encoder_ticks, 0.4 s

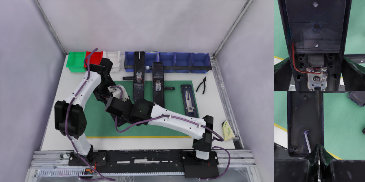R joints 73 110 114 -66 26 35, 183 97 232, 55 28 -79, 50 -86 4, 0. L joints -16 103 89 -70 -6 -46, 320 206 138, 13 7 -99, 51 -86 1, 74. Camera -104 50 972, 48 -1 -88, -1 -100 1
2878,3299,3347,1298,2349,2449,0,1870,3218,3063,1251,1976,1524,74

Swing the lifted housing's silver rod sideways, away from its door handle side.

2884,3312,3379,1264,2347,2461,0,1868,3223,3068,1266,1974,1523,33
